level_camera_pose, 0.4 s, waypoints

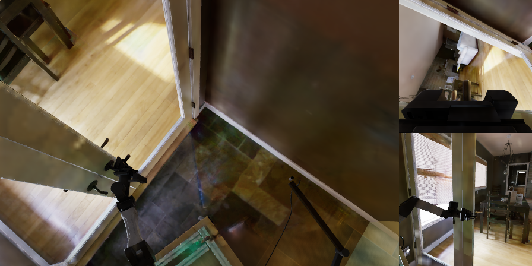R -396 1471 259, 2 16 99, 33 93 -16, 31. Camera 1663, 1 96 26, 100 -1 0
R401868315502516599533593484031

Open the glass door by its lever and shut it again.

R401865307504515599534593484061
